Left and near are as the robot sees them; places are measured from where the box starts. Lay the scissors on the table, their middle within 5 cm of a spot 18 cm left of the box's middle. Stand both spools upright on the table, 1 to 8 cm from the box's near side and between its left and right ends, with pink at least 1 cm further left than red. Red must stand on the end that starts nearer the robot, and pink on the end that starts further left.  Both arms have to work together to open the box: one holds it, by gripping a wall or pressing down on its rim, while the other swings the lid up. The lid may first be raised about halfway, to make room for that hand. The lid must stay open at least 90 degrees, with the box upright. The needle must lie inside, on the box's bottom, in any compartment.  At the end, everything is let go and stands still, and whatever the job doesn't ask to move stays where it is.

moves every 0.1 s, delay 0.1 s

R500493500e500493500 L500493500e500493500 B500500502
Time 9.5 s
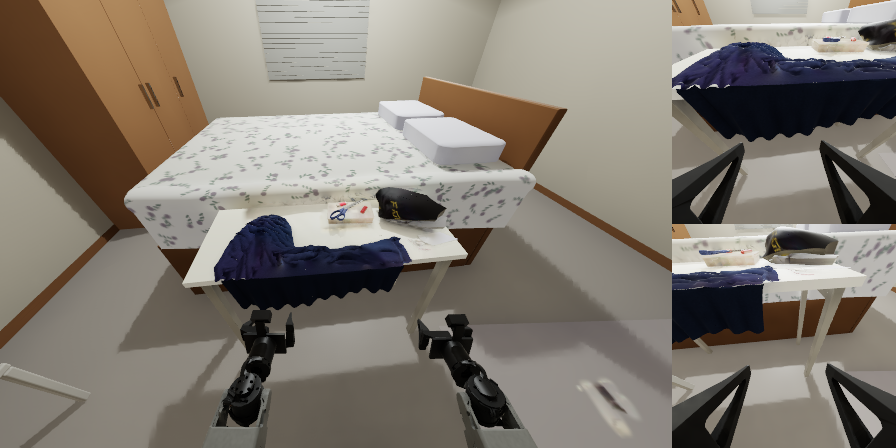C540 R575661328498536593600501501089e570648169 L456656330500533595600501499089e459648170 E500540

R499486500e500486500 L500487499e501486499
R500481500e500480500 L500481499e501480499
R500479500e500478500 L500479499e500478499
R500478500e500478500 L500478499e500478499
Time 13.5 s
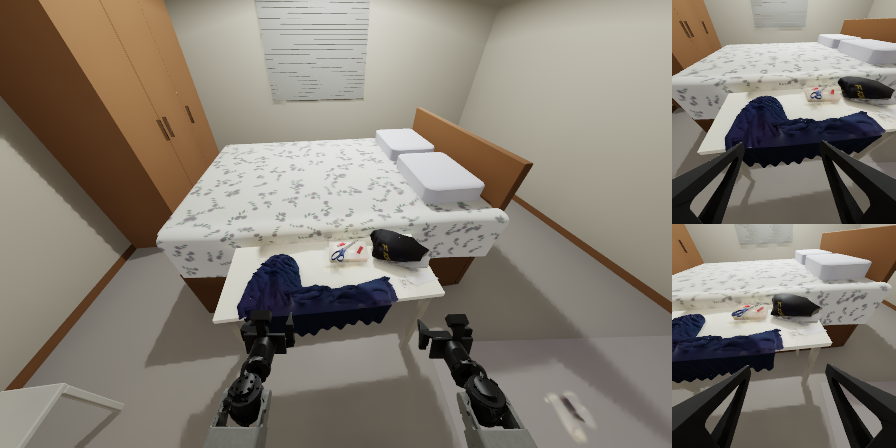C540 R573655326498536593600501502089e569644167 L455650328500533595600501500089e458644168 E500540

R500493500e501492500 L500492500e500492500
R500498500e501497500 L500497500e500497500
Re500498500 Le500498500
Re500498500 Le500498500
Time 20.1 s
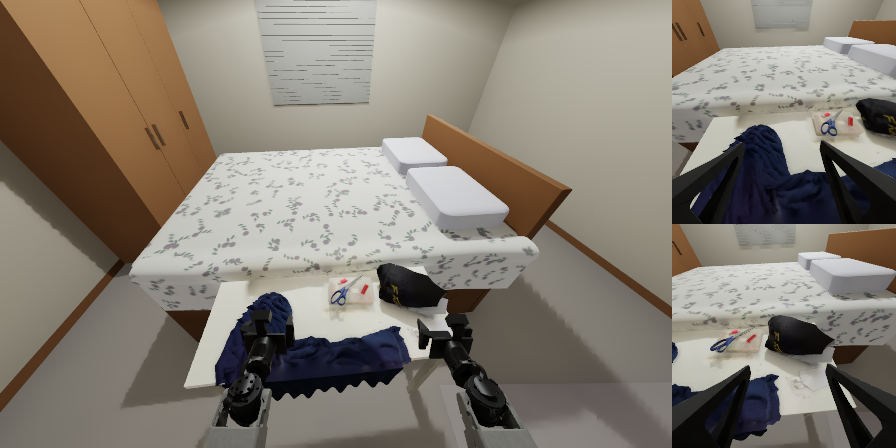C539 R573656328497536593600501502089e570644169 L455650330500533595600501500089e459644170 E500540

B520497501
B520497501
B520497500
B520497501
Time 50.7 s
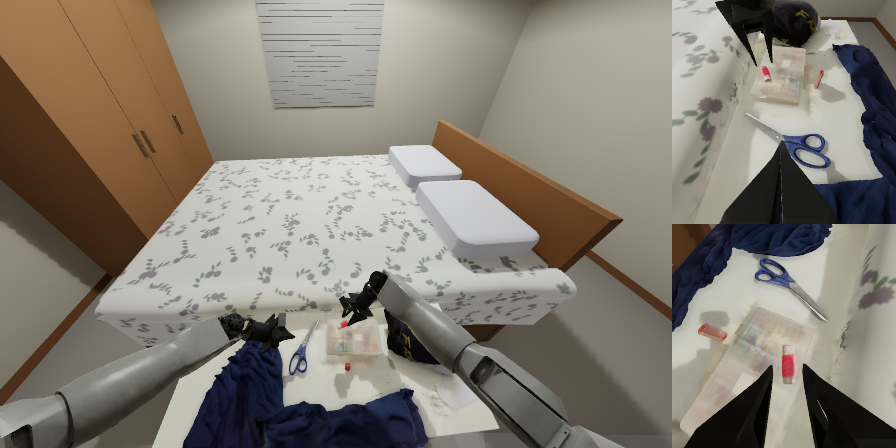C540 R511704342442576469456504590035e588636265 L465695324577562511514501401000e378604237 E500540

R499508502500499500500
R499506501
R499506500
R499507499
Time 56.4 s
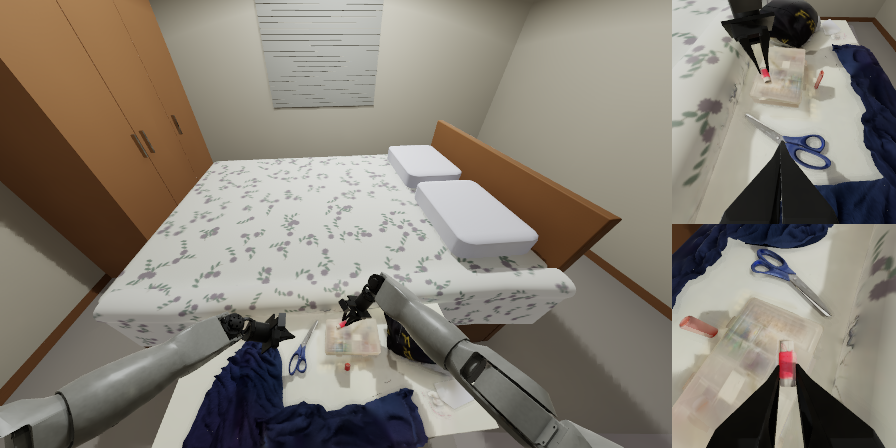C540 R509709343442575468455503589018e585636266 L465695324577562511514501401000e378604237 E500540

R501483500
R501467500
R499460497502498499500
R498462496505497497500
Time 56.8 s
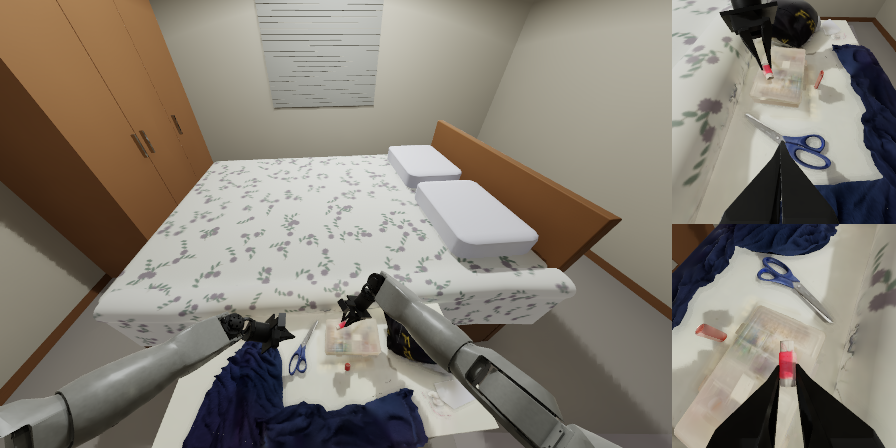C540 R509702340443575467454504589018e589636264 L465695324577562511514501401000e378604237 E500540

R498474491512493492500
R497484487518489488500
R495493480519487487500
R495494480519487487500
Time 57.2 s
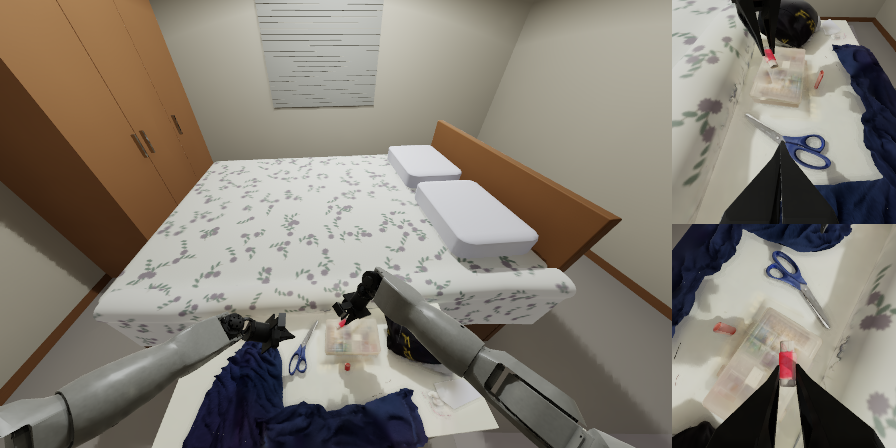C540 R507697334463591481440491579018e597636261 L465695324577562511514501401000e378604237 E500540

R495492482520488487500
R495491482520488487500
R495491482519488487500
R494492483519488487500
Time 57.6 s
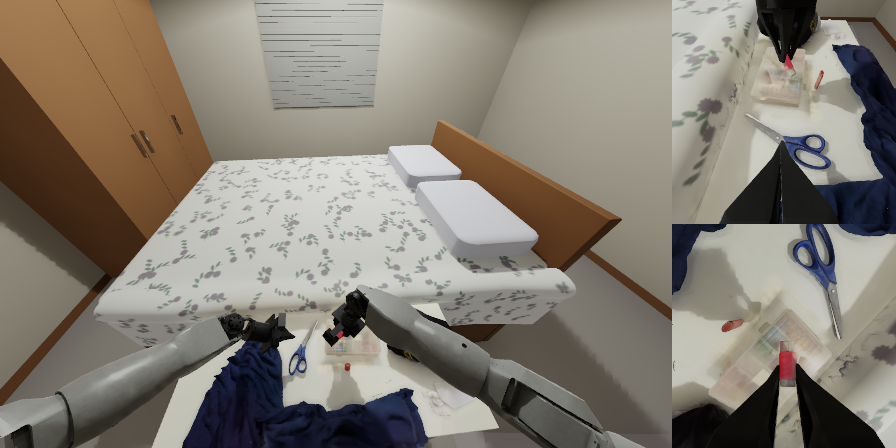C540 R506697326481598501426485566018e601636259 L465695324577562511514501401000e378604237 E500540

R493491484520488487500
R493489485520488487500
R494489485520488487500
R494490485520488487500
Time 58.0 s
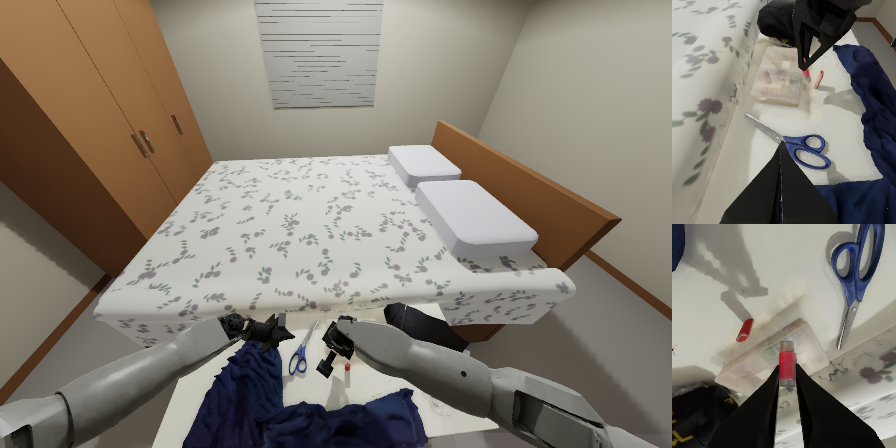C540 R503697317498596528413485547018e603636259 L465695324577562511514501401000e378604237 E500540

R494490485519489487500
R492490485519489487500
R491490486520488487500
R489491486520488488500
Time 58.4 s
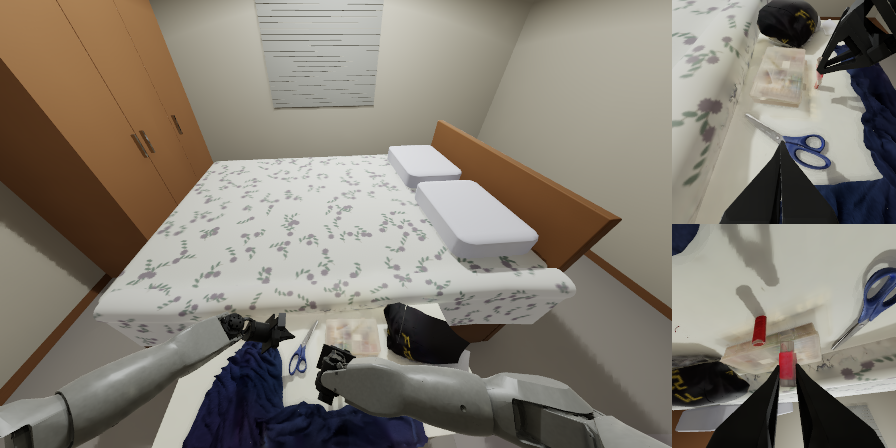C540 R503697309510583555404494527018e602636259 L465695324577562511514501401000e378604237 E500540

R491503490514492491500
R493514494509495494500
R497520500505499497500e490513480
R498522502e492515475
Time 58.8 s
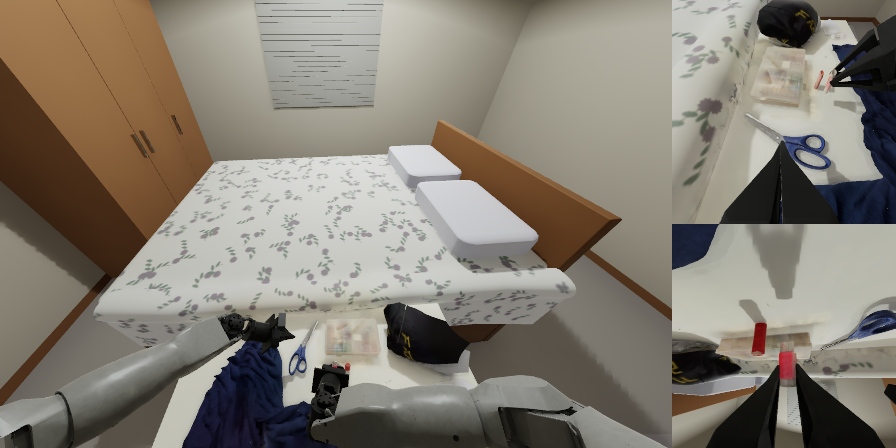C540 R500702306512572568402500518018e599638258 L465695324577562512514501401000e378604237 E500540

R500521497
R501517494
R499506500
R498501503e497504490
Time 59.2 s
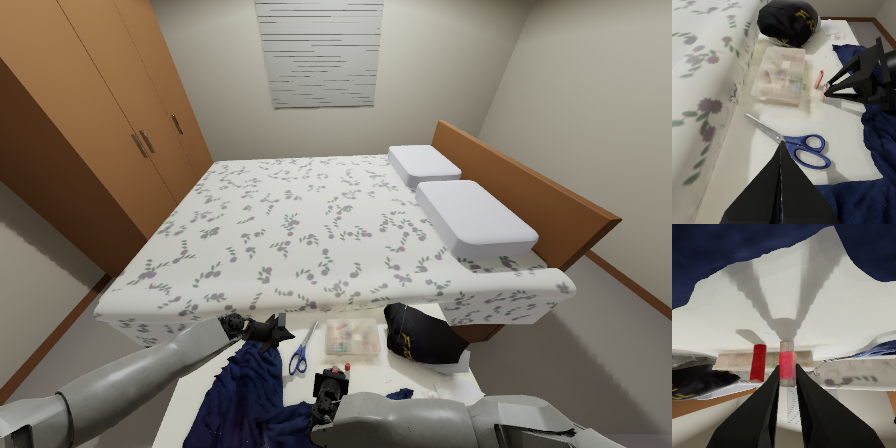C540 R500710304513572568402501518018e597642251 L465695324577562511514501401000e378604237 E500540

R499501504e498505489
R500503500
R499502496
R498500498
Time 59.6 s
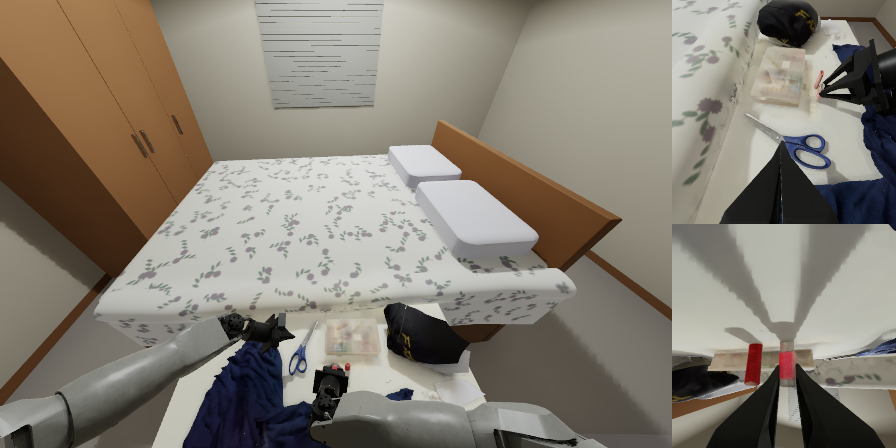C540 R500710307513571569402499519018e596643249 L465695324577562511514501401000e378604237 E500540

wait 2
R500501499
R500503499
R500503499
R500502499
R501502499
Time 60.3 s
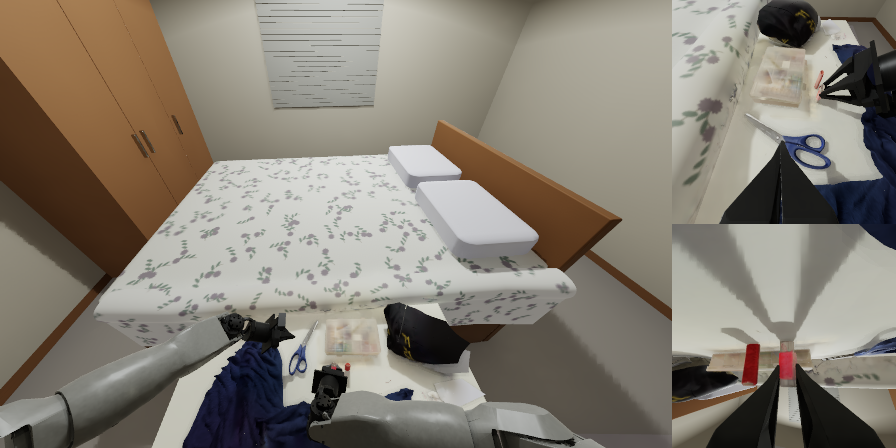C540 R499710307513571569402499519018e595643249 L465695324577562511514501401000e378604237 E500540

R501502499
R501502498
R501502498
R501502498
R500501499
R500501499
R501501498
R501501498
R500501499
hold
R500500498
R500498498
R500498499499500500518
R500498499499500500518
R501496501501499500511
